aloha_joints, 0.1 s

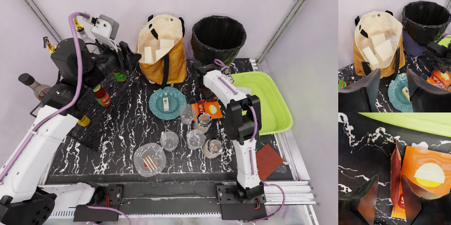R joints 18 137 117 -68 37 91, 474 -221 51, 23 -55 -80, -95 -31 -6, 36. L joints -21 84 88 -10 10 0, 427 109 406, 85 -52 -10, -52 -85 1, 45. Camera 28 -13 780, 43 1 -90, -1 -100 -2
[-0.375, 1.469, 1.536, -0.174, 0.182, 0.006, 0.52, 0.322, 2.385, 2.041, -1.178, 0.638, 1.590, 0.42]

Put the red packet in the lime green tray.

[-0.375, 1.469, 1.536, -0.174, 0.182, 0.006, 0.52, 0.325, 2.371, 1.964, -1.128, 0.632, 1.605, 0.43]
